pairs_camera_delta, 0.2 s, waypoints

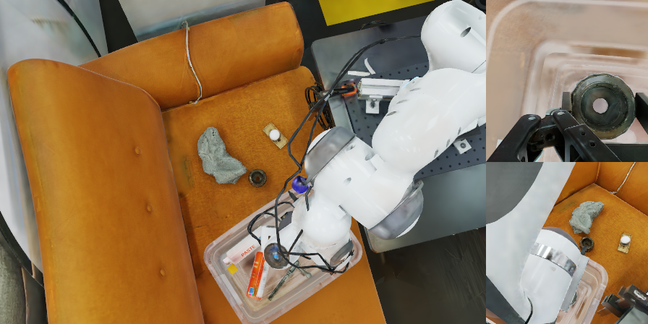R 195 201 1449, 33 -8 94, 64 75 -16, 60. Camera 1499, 0 -21 -98

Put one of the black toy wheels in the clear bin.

position x=+1 y=+0 z=+0 rotation rx=+0.3 ry=-0.1 rz=-0.2 grip=-40
